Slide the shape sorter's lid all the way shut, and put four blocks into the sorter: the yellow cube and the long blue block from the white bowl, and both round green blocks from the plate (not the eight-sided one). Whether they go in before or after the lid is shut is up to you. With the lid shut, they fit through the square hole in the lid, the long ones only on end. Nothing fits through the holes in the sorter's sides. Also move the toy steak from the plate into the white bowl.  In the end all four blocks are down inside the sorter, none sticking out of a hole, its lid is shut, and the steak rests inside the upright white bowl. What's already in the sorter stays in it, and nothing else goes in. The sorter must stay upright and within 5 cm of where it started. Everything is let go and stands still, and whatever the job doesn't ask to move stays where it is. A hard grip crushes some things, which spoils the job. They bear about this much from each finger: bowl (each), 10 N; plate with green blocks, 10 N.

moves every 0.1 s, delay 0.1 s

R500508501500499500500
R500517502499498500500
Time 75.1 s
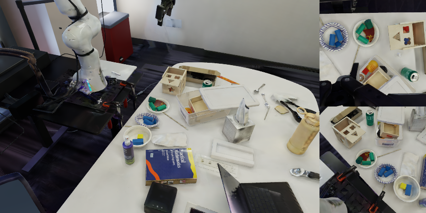C541 R504598512489596526545482587087e397534529

R501530503499495499500
R501539503498493499500
R500545503497491498500
R500547503497490498500
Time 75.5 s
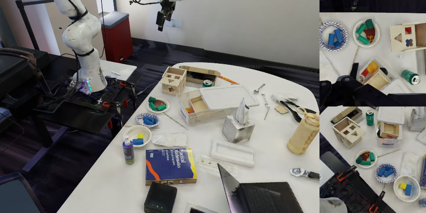C541 R504606513488596525542482589087e397534529

R499548503497489498460
R499547503496488498460
R499547503496488498460
R499547503496487497467
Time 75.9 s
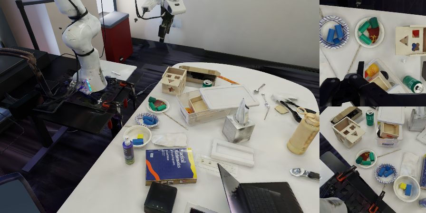C541 R504621514487597522534484593070e398534529

R499546502496487497476
R499546502496487497485
R499545502496486497494
R500545502496486497500
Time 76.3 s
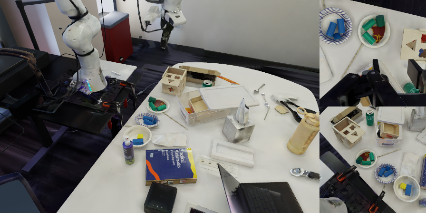C541 R504635515487598517522486596041e401534529

R500546502497486497500
R500546502497486497500
R501546502497485497500
R501546502496485497500
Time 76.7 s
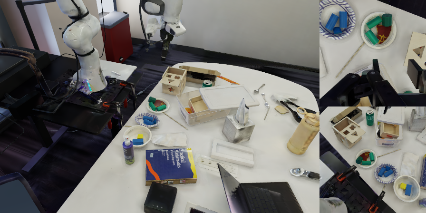C541 R504649516487598513509488599041e405534528

R501546503497485497500
R501546503497485496500
R501546503497485496500
R501546503497485496500
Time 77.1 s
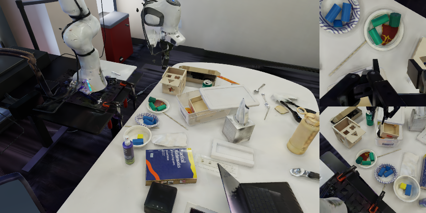C541 R504663518489599509496490599041e411535527

R501546503497485497500
R502546503498485497500
R503546503498485497500
R503547503498486496500
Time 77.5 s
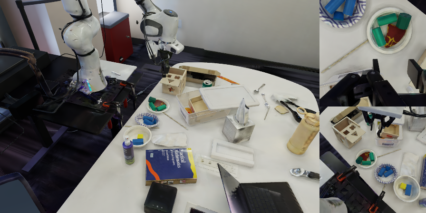C541 R504677519491599505482493598041e419536526

R503548503498486496500
R502548504498486497500
R502548504499486497500
R503548504499487497500
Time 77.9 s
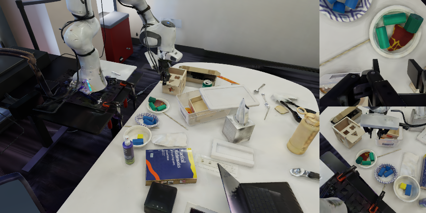C541 R504689520493600503471495596041e429539524

R504548504499487497500
R504548504499488497500
R504548504499488497500
R505547502499489497500
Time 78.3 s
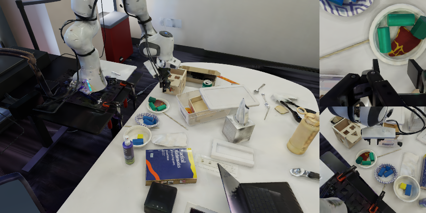C541 R504705522496600501459497591041e442546522

R506535500499492497500
R508531499499493498500
R509527498499494498500
R509525498499494498500
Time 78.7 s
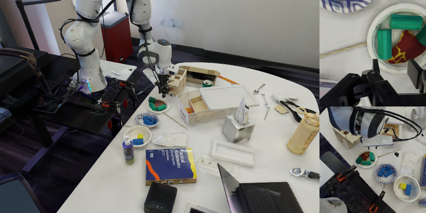C541 R503716523498600501453498588041e452552522

R508522498499494498500
R507520498499495498500
R507516498499496498500
R507514497499497499500
